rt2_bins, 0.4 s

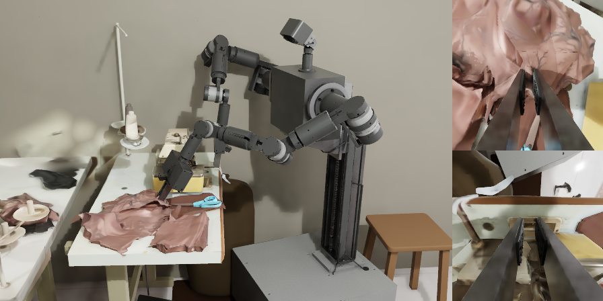R 329 -149 81, 13 -4 -99, 31 95 0, 13. L 618 68 72, 49 -13 -86, 1 -99 16, 9. Camera 950 1679 845, -32 -88 -34, -94 34 0

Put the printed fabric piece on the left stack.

0 128 128 128 128 128 128 220 131 155 222 120 130 150 255
